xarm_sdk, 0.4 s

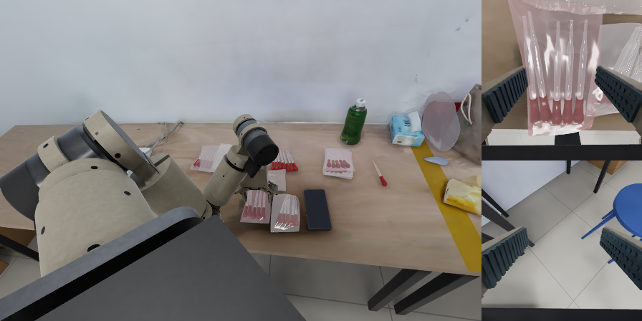R 553 -425 -36, 67 -1 -74, -2 -100 -1, 76. L 378 401 42, 0 0 -100, 70 -72 0, 71. Base. Head 52 52. Camera 148 45 684, 34 60 -72, 78 -61 -15
right.set_servo_cartesian([552.9, -425.4, -36.0, -179.2, -42.3, -1.7])
right.set_gripper_position(850)
left.set_servo_cartesian([377.8, 400.6, 42.3, -179.9, -0.2, 44.3])
left.set_gripper_position(801)
base.move(0.0, 0.0, 0.0)
head.move(52.0, 51.8)

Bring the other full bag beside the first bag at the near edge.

right.set_servo_cartesian([553.0, -425.3, -35.7, -179.1, -42.4, -1.7])
left.set_gripper_position(743)
base.move(-13.7, -0.3, 0.0)
head.move(51.9, 51.9)
